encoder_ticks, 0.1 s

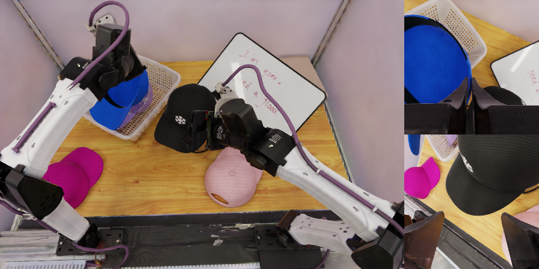R joints 43 68 60 -25 -3 35, 245 -42 242, 58 60 -55, 35 -79 -50, 85. L joints -27 98 104 -40 -24 -39, 451 136 318, 86 3 -52, 23 -91 33, 2. Camera -84 -48 847, 49 0 -87, -3 -100 -1
2542,2816,2729,1759,2017,2450,85,1746,3167,3236,1589,1770,1610,2

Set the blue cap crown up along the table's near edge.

2498,2845,2762,1877,1840,2433,85,1759,3057,3130,1651,1811,1541,0
